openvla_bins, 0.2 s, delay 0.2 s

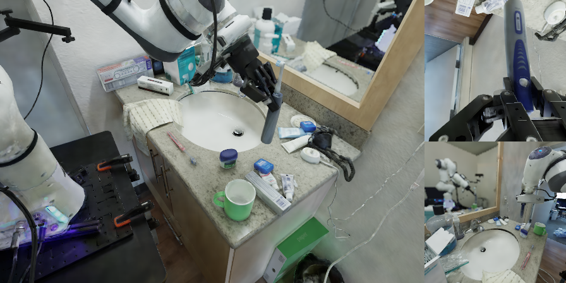R 151 -92 594, 62 76 22, 48 -58 66, 25. Camera 597, 1 -72 -70

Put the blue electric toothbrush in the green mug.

115 148 105 128 135 134 1
